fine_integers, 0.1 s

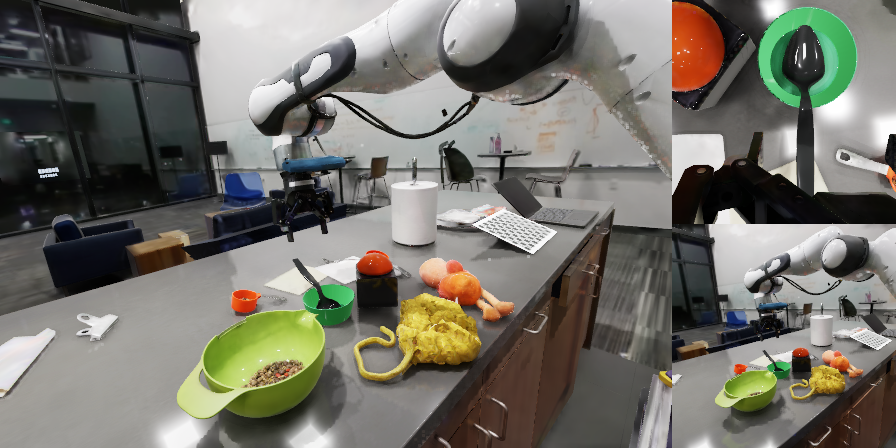R 675 17 170, -24 4 -97, 13 99 1, 88. Camera 106 410 382, 74 -62 -26, -66 -75 -6
67475,1703,16978,-1950,-28953,-335,8800

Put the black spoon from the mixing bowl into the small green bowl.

67694,1673,17098,-2005,-28968,-392,8800
